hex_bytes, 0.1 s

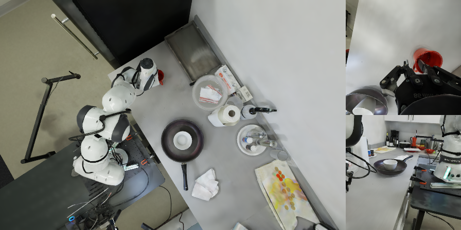R -126 1344 339, 1 100 -3, 44 3 90, 40. Camera 1433, 1 100 7, 100 -1 0

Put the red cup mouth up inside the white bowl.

7FF7FE8298087FC7FE8BB
